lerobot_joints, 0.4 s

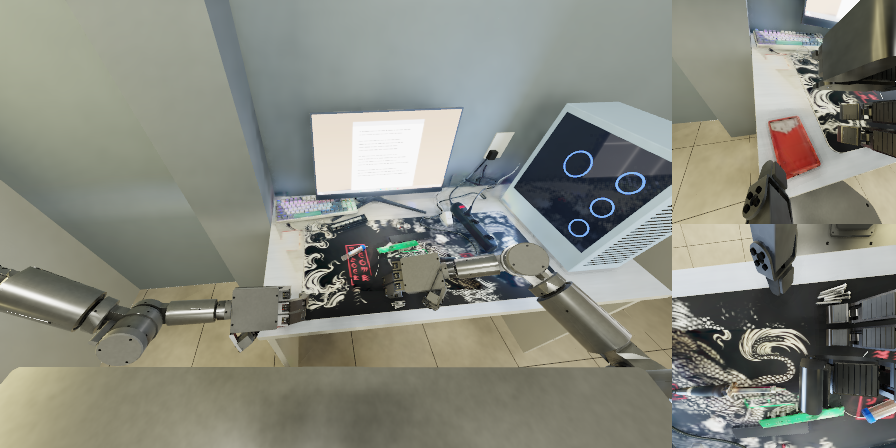R joints -81 72 -119 103 70 -62 103, 388 -244 37, 4 -28 -96, -59 -78 21, 59, tips -61 -58 142, -74 -124 141, -51 -145 139, -5 -90 65. L joints -135 -46 -147 -106 -64 -29 69, 326 163 58, 37 18 -91, 50 -86 3, 87, tips -60 65 140, -77 162 130, -56 188 129, -11 105 32. Torso joints 37. Base. Camera 57 -1 695, 69 -1 -72, 0 -100 1
{"right_j1.pos": -81.4, "right_j2.pos": 72.2, "right_j3.pos": -118.9, "right_j4.pos": 102.7, "right_j5.pos": 70.0, "right_j6.pos": -62.4, "right_j7.pos": 103.5, "right_grip.pos": 47, "right_thumb_x.pos": -60.5, "right_thumb_y.pos": -57.9, "right_thumb_z.pos": 142.3, "right_index_x.pos": -73.8, "right_index_y.pos": -124.1, "right_index_z.pos": 140.5, "right_middle_x.pos": -51.0, "right_middle_y.pos": -144.6, "right_middle_z.pos": 139.4, "right_ring_x.pos": -5.4, "right_ring_y.pos": -90.3, "right_ring_z.pos": 65.2, "left_j1.pos": -134.6, "left_j2.pos": -46.2, "left_j3.pos": -147.2, "left_j4.pos": -106.2, "left_j5.pos": -63.8, "left_j6.pos": -29.5, "left_j7.pos": 69.1, "left_grip.pos": 68, "left_thumb_x.pos": -60.5, "left_thumb_y.pos": 65.3, "left_thumb_z.pos": 140.4, "left_index_x.pos": -77.4, "left_index_y.pos": 162.1, "left_index_z.pos": 130.2, "left_middle_x.pos": -55.6, "left_middle_y.pos": 188.3, "left_middle_z.pos": 129.1, "left_ring_x.pos": -11.0, "left_ring_y.pos": 104.6, "left_ring_z.pos": 32.5, "t1.pos": 37.2, "forward.pos": 0.0, "left.pos": 0.0, "turn_left.pos": 0.0}

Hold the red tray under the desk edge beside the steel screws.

{"right_j1.pos": -81.4, "right_j2.pos": 72.2, "right_j3.pos": -118.9, "right_j4.pos": 102.7, "right_j5.pos": 70.0, "right_j6.pos": -62.4, "right_j7.pos": 103.5, "right_grip.pos": 49, "right_thumb_x.pos": -60.1, "right_thumb_y.pos": -57.9, "right_thumb_z.pos": 142.2, "right_index_x.pos": -73.6, "right_index_y.pos": -123.7, "right_index_z.pos": 140.3, "right_middle_x.pos": -51.1, "right_middle_y.pos": -144.9, "right_middle_z.pos": 139.5, "right_ring_x.pos": -5.5, "right_ring_y.pos": -90.2, "right_ring_z.pos": 64.7, "left_j1.pos": -141.2, "left_j2.pos": -48.8, "left_j3.pos": -139.3, "left_j4.pos": -95.1, "left_j5.pos": -45.1, "left_j6.pos": -37.1, "left_j7.pos": 48.3, "left_grip.pos": 71, "left_thumb_x.pos": -60.4, "left_thumb_y.pos": 65.9, "left_thumb_z.pos": 140.1, "left_index_x.pos": -77.1, "left_index_y.pos": 161.5, "left_index_z.pos": 130.2, "left_middle_x.pos": -55.2, "left_middle_y.pos": 187.6, "left_middle_z.pos": 129.2, "left_ring_x.pos": -11.0, "left_ring_y.pos": 104.6, "left_ring_z.pos": 32.3, "t1.pos": 37.2, "forward.pos": -0.2, "left.pos": -0.2, "turn_left.pos": 0.0}
